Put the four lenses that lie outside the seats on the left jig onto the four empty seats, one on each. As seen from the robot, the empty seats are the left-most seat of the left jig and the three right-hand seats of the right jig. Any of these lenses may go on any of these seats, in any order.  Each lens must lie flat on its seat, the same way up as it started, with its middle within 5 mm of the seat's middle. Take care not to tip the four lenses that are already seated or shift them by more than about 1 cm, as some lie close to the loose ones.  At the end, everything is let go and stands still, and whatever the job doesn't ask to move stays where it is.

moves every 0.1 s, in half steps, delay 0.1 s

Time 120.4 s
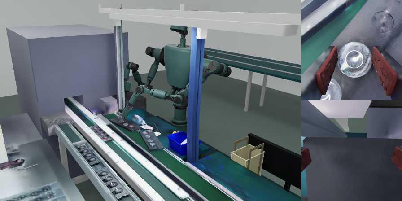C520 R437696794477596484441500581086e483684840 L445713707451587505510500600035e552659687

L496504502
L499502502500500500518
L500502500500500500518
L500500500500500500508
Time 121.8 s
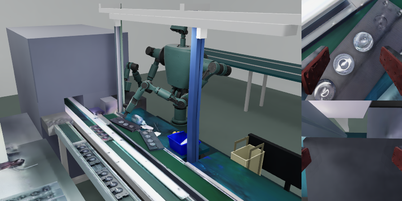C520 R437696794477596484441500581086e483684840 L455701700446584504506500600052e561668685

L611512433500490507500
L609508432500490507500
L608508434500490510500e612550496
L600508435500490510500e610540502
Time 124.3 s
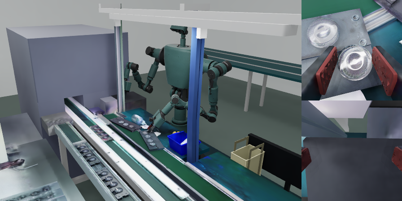C520 R437696794477596484441500581086e483684840 L497715672436577495493500600035e610690680

L500484500
L500468500
L480448515500502500490
L460434531500504500490
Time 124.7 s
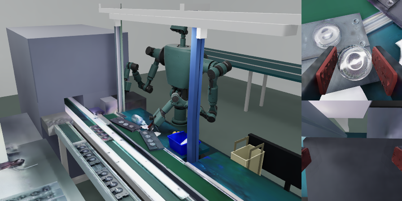C520 R437696794477596484441500581086e483684840 L497711673437577495493500600035e607690680

L430454554502508501490
L407478572501510503490
L403492579499510502490e419470541
L400494579500510500490e419464544
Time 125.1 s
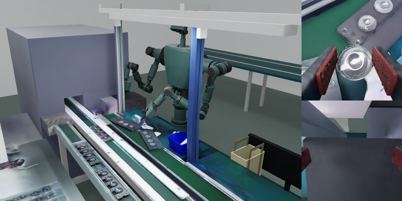C520 R437696794477596484441500581086e483684840 L482703685436577499499500600035e591686684

L400494579500510500490
L401496578500510500490
L403496574500510500490
L409502569499508502490
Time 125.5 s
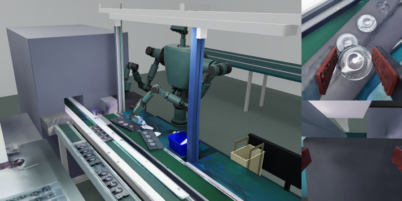C520 R437696794477596484441500581086e483684840 L460704702437577504506500600035e574677691

L424508555
L438512538500504500490
L457512524
L476514510
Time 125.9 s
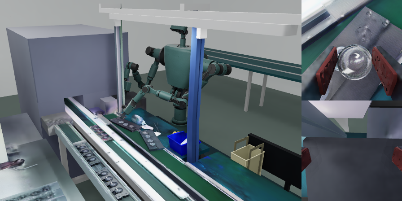C520 R437696794477596484441500581086e483684840 L445706713437577506510500600035e562668694

L488506504
hold
hold
hold
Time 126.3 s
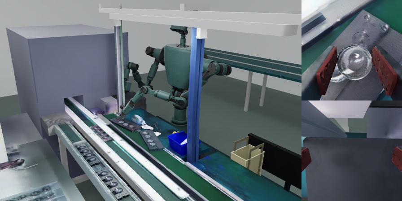C520 R437696794477596484441500581086e483684840 L443708714437577506510500599035e559665694

hold
L487504505
L473506511
L468510515
L467518513
L477520509
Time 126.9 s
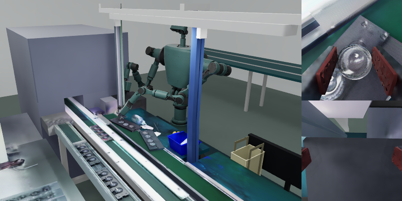C520 R437696794477596484441500581086e483684840 L438710716437577506510500600035e555661694

L485520504
L491514503
L493506503
L496504502500500500517
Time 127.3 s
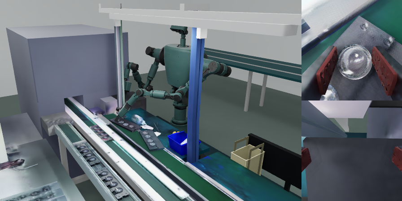C520 R437696794477596484441500581086e483684840 L434714717437577506510500600035e551656693

L498500499499500502517
L501500498500500500508e499504487
Le498502489
hold
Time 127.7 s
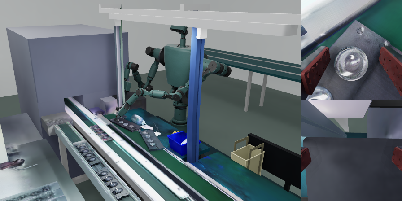C520 R437696794477596484441500581086e483684840 L434713718436577507510500599051e551656693

hold
hold
hold
L500484500
L500468500
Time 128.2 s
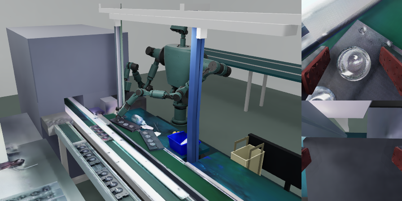C520 R437696794477596484441500581086e483684840 L434713717436577506510500600051e551656693

L516438499500500500535
L533412498500500500535
L553422497502500501520
L569446494
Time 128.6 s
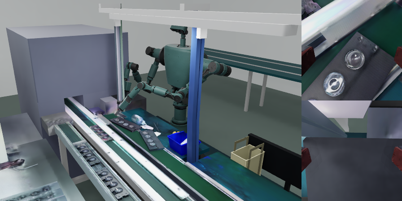C520 R437696794477596484441500581086e483684840 L438697717435576506510500599085e554659694

L554466496
L536484498
L516492501
hold
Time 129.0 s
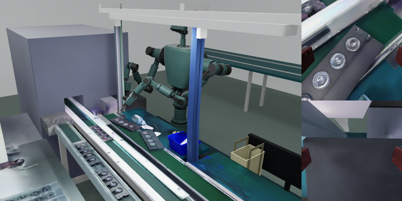C520 R437696794477596484441500581086e483684840 L448690716436576507510499599086e560665695

hold
hold
hold
hold
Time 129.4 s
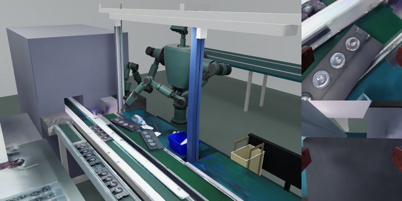C520 R437696794477596484441500581086e483684840 L448690716436576507510499599086e560665695

hold
hold
hold
hold
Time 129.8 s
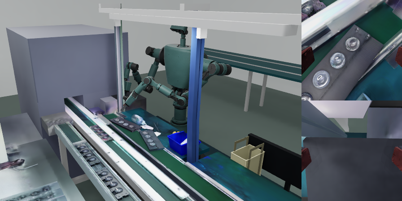C520 R437696794477596484441500581086e483684840 L448690716436576507510499599086e560665695

hold
hold
hold
hold
